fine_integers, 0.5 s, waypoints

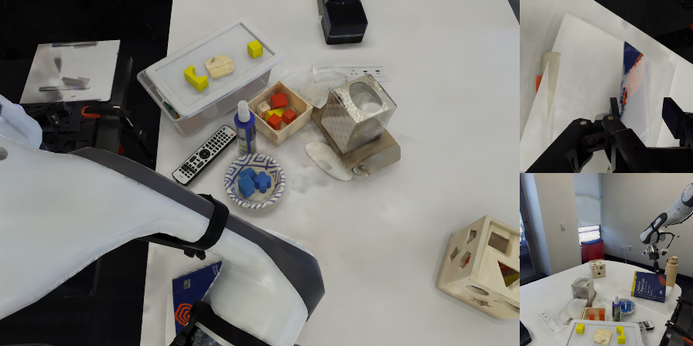R 403 -360 162, -43 33 -84, -29 83 48, 46. Camera 493 -391 783, 3 44 -90, 100 -8 -1
40297,-35955,16249,5544,-26467,-6082,4587

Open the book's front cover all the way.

40564,-27651,19833,4732,-29718,-3459,4527
